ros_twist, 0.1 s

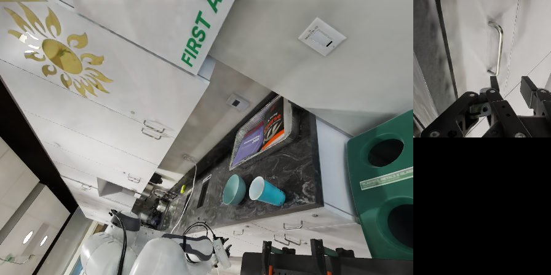R 272 595 140, 65 35 -68, -73 2 -69, 34. Camera 67 -538 737, 57 80 -21, 24 -40 -88

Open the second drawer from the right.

twist: {linear: {x: -0.003, y: -0.005, z: -0.003}, angular: {x: -0.03, y: 0.00, z: -0.03}}
gripper: {position: 0.034}
